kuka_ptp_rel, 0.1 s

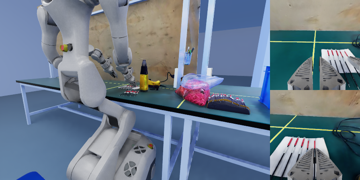R joints -59 10 -36 -67 32 -37 -40, 687 77 25, 76 7 -65, 9 -100 1, 6. L joints 81 27 1 -119 -59 64 39, 624 278 117, 76 4 -65, 5 -100 0, 25. Camera -435 -601 253, 84 50 -20, 51 -86 0

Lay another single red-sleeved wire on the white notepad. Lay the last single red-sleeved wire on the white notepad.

R: PTP_REL {A1 0.08, A2 0.00, A3 -0.03, A4 0.21, A5 -0.01, A6 0.15, A7 0.08}
R: GRIP(0.0)
L: PTP_REL {A1 0.06, A2 0.00, A3 0.00, A4 -0.05, A5 0.01, A6 -0.02, A7 0.00}
L: GRIP(26.6)
